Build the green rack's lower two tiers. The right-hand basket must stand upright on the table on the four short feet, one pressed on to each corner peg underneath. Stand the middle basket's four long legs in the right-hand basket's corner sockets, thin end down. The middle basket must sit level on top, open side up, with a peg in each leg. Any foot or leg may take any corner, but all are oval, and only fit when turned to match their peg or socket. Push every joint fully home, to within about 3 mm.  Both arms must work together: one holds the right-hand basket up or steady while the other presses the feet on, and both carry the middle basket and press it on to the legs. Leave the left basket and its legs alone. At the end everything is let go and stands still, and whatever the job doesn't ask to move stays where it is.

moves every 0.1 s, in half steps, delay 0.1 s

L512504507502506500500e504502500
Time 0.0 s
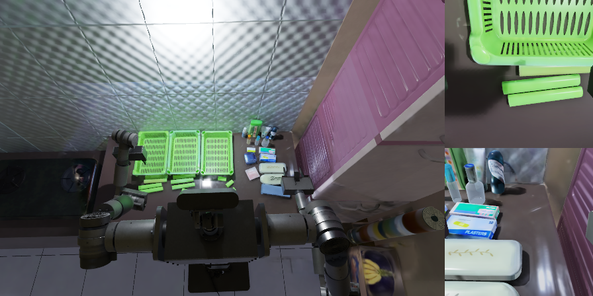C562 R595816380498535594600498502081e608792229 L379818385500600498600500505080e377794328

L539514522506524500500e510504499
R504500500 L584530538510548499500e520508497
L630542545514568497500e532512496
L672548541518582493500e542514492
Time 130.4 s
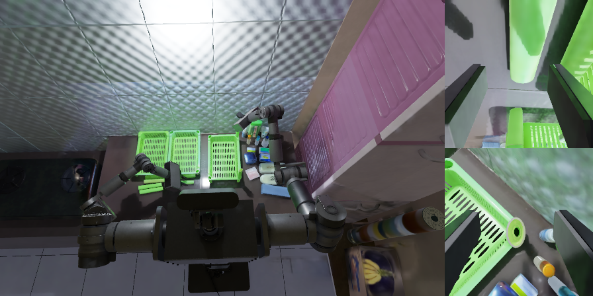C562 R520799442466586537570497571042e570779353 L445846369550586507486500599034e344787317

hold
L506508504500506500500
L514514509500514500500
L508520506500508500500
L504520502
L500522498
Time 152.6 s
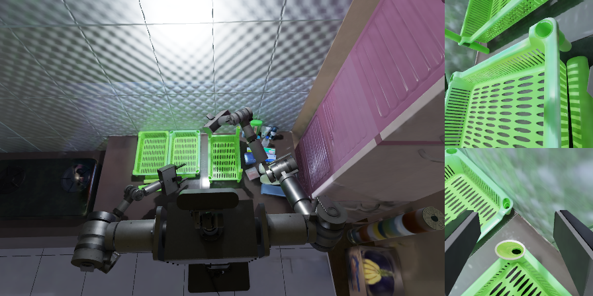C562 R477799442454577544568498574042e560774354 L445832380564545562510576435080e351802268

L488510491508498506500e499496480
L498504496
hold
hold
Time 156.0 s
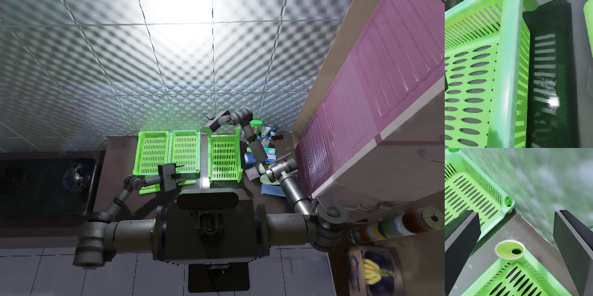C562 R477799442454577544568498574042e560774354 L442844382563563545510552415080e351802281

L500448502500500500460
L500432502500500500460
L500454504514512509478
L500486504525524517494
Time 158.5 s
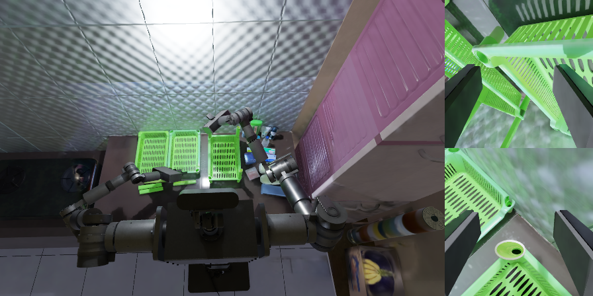C562 R477799442454577544568498574042e560774354 L443835380560569540422540548040e329780308

L515494487515542529500e526506533
L513492485515544529500e528504535
L513490485513542525500e528504535
L511488485511540523500e526502531
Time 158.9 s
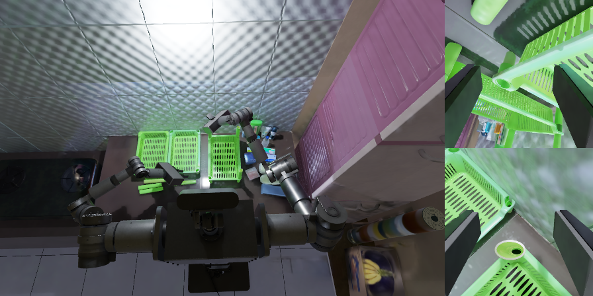C562 R477799442454577544568498574042e560774354 L445835377555579529435518574040e335781315

L509488486509534518500e523502527
L506490490507526512500e517500521
L506492494506516506500e509500512
L502496498502506502500e504500506
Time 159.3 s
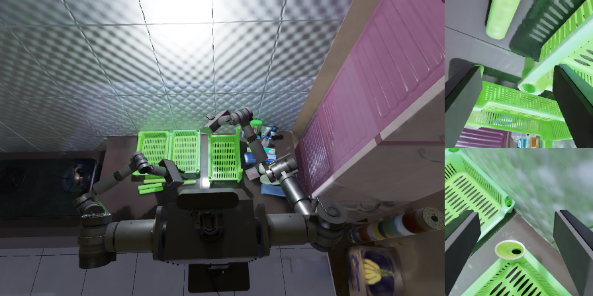C562 R477799442454577544568498574042e560774354 L446833374550584522452506588040e339781320

hold
hold
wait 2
L500506500500506504500e510502506
L500522496501520516500e529510519
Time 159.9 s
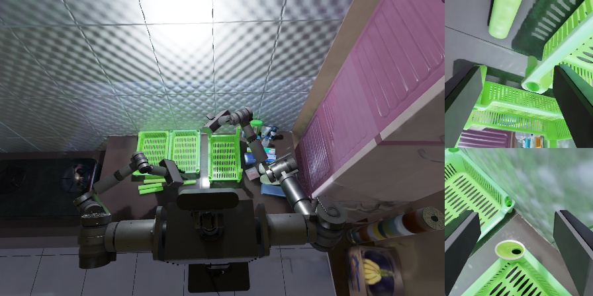C562 R477799442454577544568498574042e560774354 L446833373550584521455505589040e340781321

L504536492501534526500e552516533
L511534489497542526500e564516539
L511524487495540522500e560514535
L510510493497526514500e543508524
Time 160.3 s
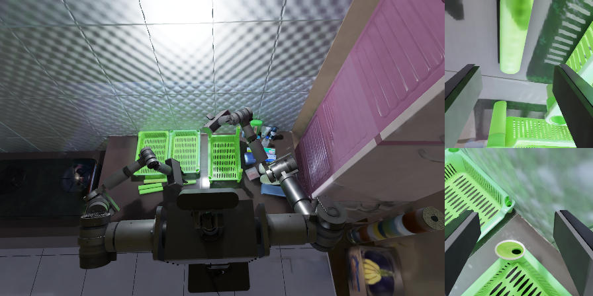C562 R477799442454577544568498574042e560774354 L446840371538592508479500598040e349784326

L508500498500510504500e519502511
L504498502
hold
hold
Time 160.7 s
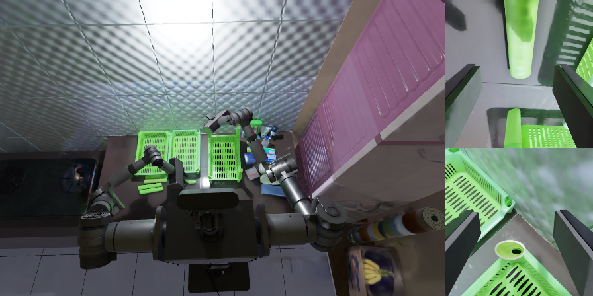C562 R477799442454577544568498574042e560774354 L447841370534594504488500599040e354785329

hold
L506510500500500500493
L512522501500500500493
L514526501
L514526499e523524485
L514524499e525526483
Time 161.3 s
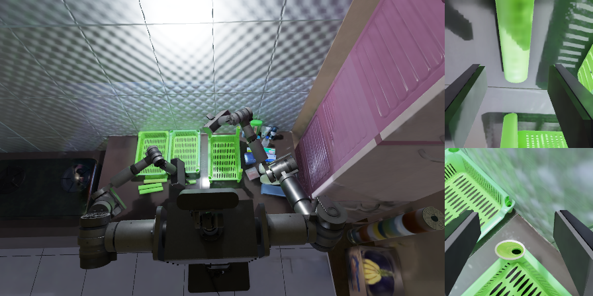C562 R477799442454577544568498574042e560774354 L449844371534594505488499599034e355786329

L512514499
L508516498
L506524500
L504518498
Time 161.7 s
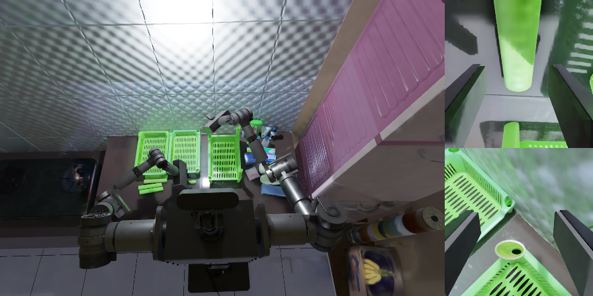C562 R477799442454577544568498574042e560774354 L451849371534594505488500599034e359789327

L502516498e511514487
L500520500e509514486
L502518498
L500514498
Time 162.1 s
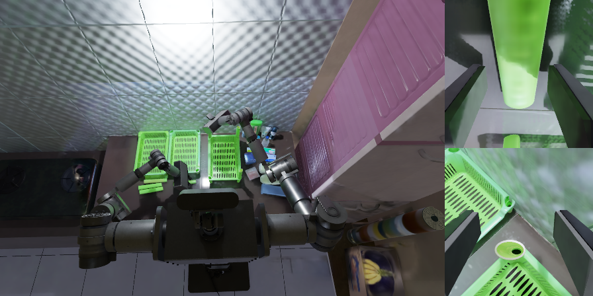C562 R477799442454577544568498574042e560774354 L451853371534594504488500599034e360791325

L500508500
L500504500
L500502500500500500487
L500500498500500500487
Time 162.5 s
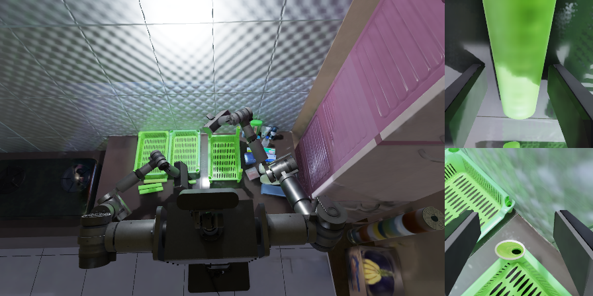C562 R477799442454577544568498574042e560774354 L451854371534594504488500599030e360792324

L500500500500500500495
hold
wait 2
L500488500
L500476500
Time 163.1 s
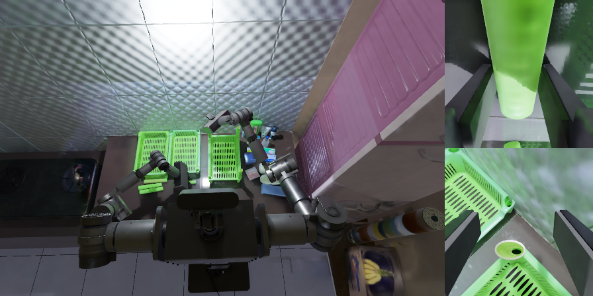C562 R477799442454577544568498574042e560774354 L451854371534594504488500599023e360792324

L500450500
L500430502
L500416504
L502408504
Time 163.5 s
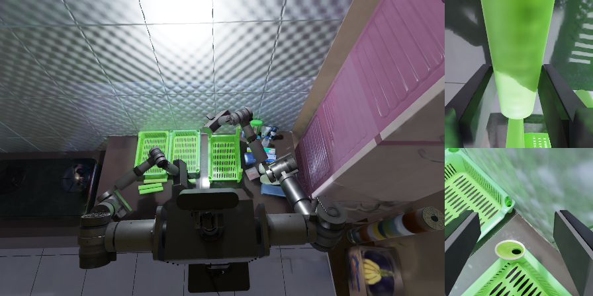C562 R477799442454577544568498574042e560774354 L451843370534594503488501599023e360790327

L502444504494482500500
L502484506488464497500
L502498502480446497500
L502500498474428497500
